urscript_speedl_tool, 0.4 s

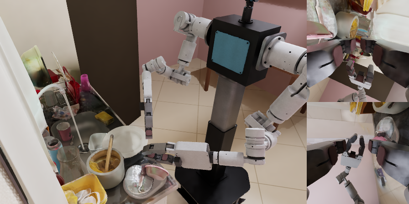R -20 718 804, 5 25 -97, 1 97 25, 86. L -37 752 702, -93 23 30, -29 -94 -17, 24. Base. Camera 945, 0 56 83, 100 0 0

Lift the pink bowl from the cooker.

speedl(in_tool([0.000, 0.000, 0.000, 0.00, 0.00, 0.00]), a=5) # right
rq_move(40) # right
speedl(in_tool([0.018, -0.037, -0.028, 0.45, -0.40, 0.75]), a=5) # left
rq_move(153) # left
set_base([0.000, 0.000, 0.002])
